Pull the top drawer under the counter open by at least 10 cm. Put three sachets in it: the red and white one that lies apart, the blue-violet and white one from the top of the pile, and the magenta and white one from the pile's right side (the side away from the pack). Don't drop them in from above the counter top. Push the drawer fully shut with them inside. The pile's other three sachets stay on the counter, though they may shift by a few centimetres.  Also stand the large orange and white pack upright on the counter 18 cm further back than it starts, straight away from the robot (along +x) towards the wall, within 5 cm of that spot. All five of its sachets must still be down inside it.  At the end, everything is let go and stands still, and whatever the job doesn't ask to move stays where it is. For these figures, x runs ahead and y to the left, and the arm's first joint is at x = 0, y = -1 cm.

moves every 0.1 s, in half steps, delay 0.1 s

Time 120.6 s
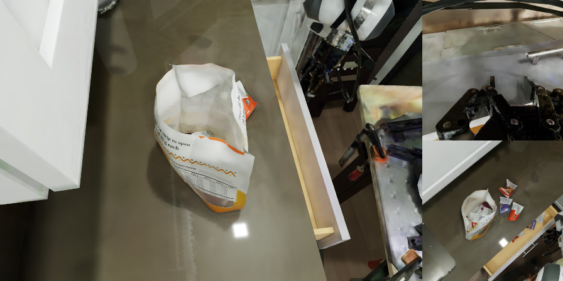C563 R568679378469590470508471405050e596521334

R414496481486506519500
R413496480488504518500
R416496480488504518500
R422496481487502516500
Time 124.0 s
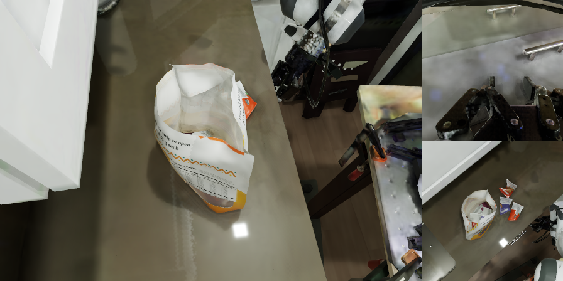C563 R546678374454582465509465407050e593524336

R564390434494498492500
R545380406494498487500
R537378387494496485500
R538374372494496480500
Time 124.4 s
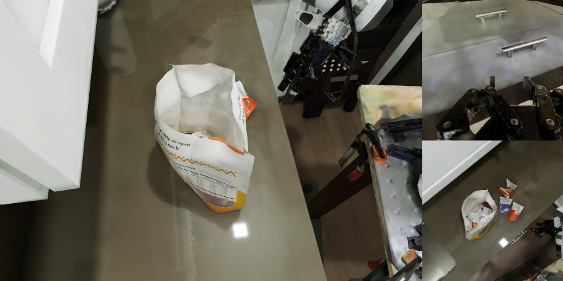C563 R552664368457582463508462408050e603514329

R536402400499498484500
R539398401500500486500
R525414410501498487509
R511426410501494487509
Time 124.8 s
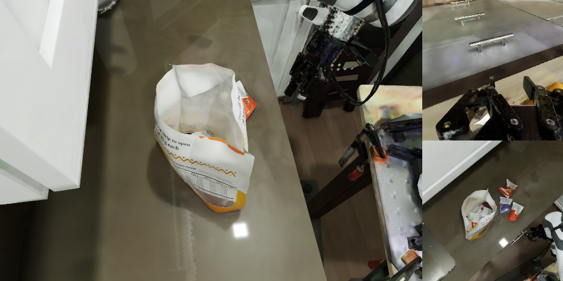C563 R552650354463584459507459409051e614504317

R492434411502492489507
R497454432503494491500
R482476445503492493514
R469494455504490495514
